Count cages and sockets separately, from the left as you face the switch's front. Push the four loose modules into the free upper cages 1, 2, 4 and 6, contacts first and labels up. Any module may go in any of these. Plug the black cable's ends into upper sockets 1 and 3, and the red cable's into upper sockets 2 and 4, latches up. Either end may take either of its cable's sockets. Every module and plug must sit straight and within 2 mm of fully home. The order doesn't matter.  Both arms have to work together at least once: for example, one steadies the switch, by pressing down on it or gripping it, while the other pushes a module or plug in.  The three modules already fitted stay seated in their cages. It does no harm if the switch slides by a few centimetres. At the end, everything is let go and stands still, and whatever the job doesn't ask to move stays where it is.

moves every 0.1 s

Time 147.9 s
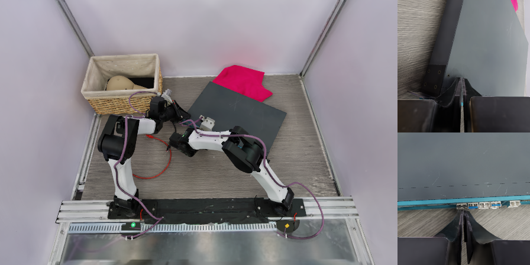C561 R507734382549544575583501445000 L483728409566542562562423487000

R501498504 L498506498
R500498503 L498506498
R500498503 L499506498
R500498503 L499506498
R500498503 L499506498
R500498502 L498506498
R500498502 L498506498
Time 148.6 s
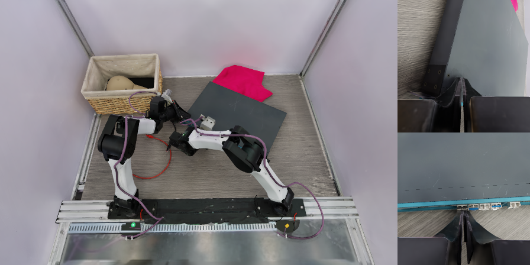C561 R507733382549545575583501444000 L483728409566542562562423487000

R500499502 L498506498
R501500502 L499506498
L499506498
L499506498
L499506498
L499506498
L498506498
L498506498
L498506498
R498498496501499499500 L499503498
R495496490501497500500 L499500498
R489487480501495500500 L499495498
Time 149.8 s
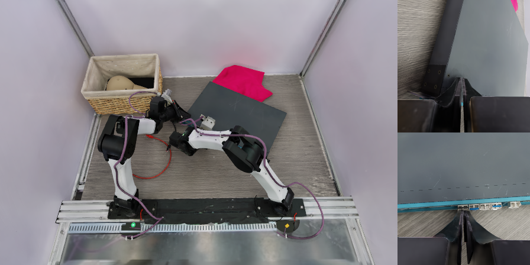C561 R507733382549544575583503444000 L483728409566542562562423487000

R484478469500493500500 L498490498
R482461461493490501500 L499484498
R480447455485487503500 L499478498
R479449454473479506500 L498473497499500501514
R483460455463473507500 L498468496501501501505
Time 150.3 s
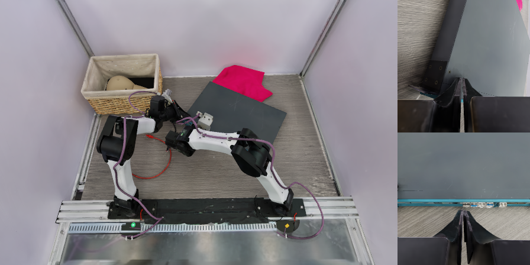C561 R504715378542542580588504452000 L483728408564547561564424492004

R486482454456465505514 L497464493503503504505
R483501454454458503506 L495462490505506506500
R478512456458450502508 L494460486508509508506
R471513456464444504500 L493460484510511510506
R465507457472440508512 L492462483512512511507
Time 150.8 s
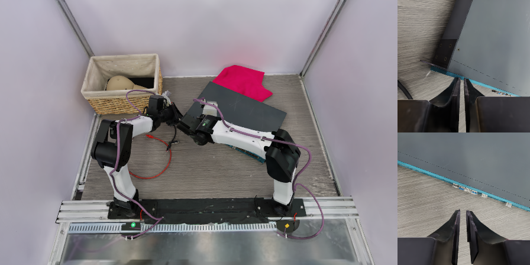C561 R507709372517569570599491485009 L478728401558560555574433495004

R460499460480437511509 L492464482513513511505
R457493463488436513512 L493464482514514511506
R456492465494434514507 L493466481514514511500
R455490466501434513509 L493468481514514510506
R455487467507434513505 L493469482514514510500
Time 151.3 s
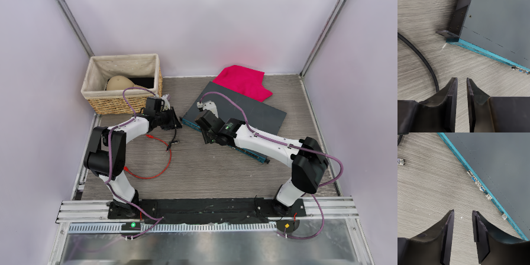C561 R507707368478574564592495538025 L471728391551570549585449485012

R455484467513435513500 L494470482514514510506
R455481467518436514500 L496470483514514510500
R456478468523438514500 L497471482514515510506
R457476468527439515500 L497472483514515510500
R458474467531440514500 L497473483514514510506
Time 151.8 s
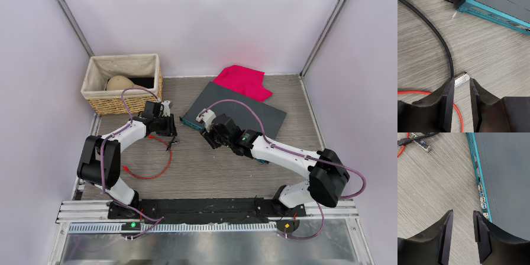C561 R505706365446560558564484575027 L465729381543579545590466473020

R459471465534441514500 L496474484513514510500
R460469463537443514500 L497475484513514509506
R462467461540444514500 L497475486513513509500
R465466458543446513500 L497478486512513509506
R467465456545448513500 L498478487512513508500
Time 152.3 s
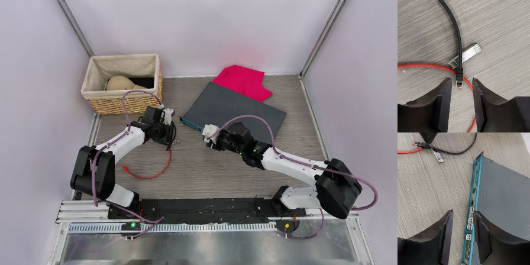C561 R504704363422539550531455584027 L459729371532585541591485460028

R470463453547450513500 L499481490512512507505
R472462451549451513500 L499483491512511506500
R475462449551453512500 L502486495511510503500
R477462447553453512500 L504488500511508501500
R479463444554454512500 L508490506511506498500
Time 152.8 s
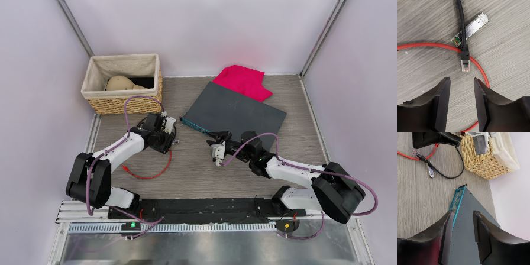C561 R504699359408515536511420560027 L454732363523589538588498452031

R481465442554454511500 L512492510511505495500
R482471442548458510500 L516489514512504492500
R483474443541461508500 L518486519513504491500
R484477446531466507500 L519482521513504490500
R486482449522470505500 L520480521513504490500
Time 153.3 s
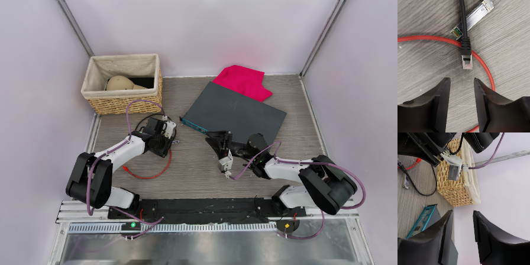C561 R502693356402499520506403524027 L453736362521590538587500451031

R487489451515474503500 L519479520512504490500
R488496454510476501500 L519480518512504490500
R488499455507477500500 L519480518511503491500
R488500456506477500500 L519480518511503491500
R489500460505479500500 L517479517511503491500
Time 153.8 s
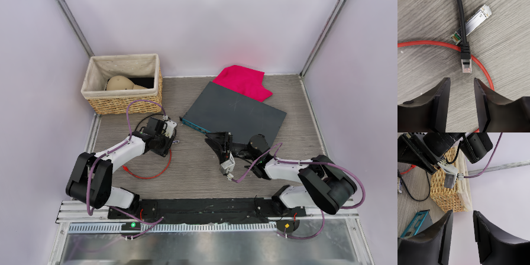C561 R502691353401496514506402517027 L454735363523588541587500450031

R490498465504481500500 L515481515509502492500
R492499471503484500500 L512484512507502493500
R495499478502487500500 L507491508504501496500
R497500483501490500500 L504496504
R498500487500492500500 L501498502
